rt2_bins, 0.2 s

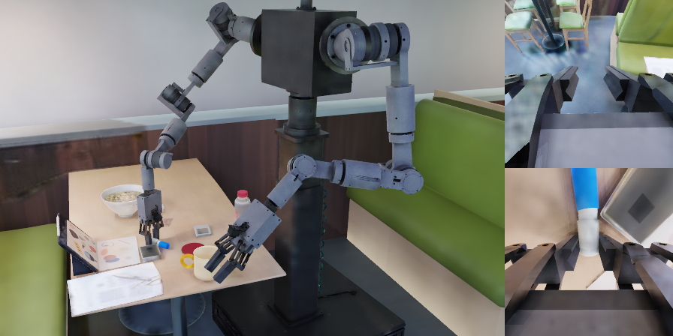R 550 -276 16, 1 0 -100, 89 45 1, 27. L 601 442 287, 73 -3 -68, -1 -100 2, 39. Base. Camera 1016 1381 934, -45 -82 -34, -87 48 0

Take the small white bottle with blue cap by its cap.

0 128 128 128 128 128 128 183 128 128 128 128 128 128 114 128 128 128
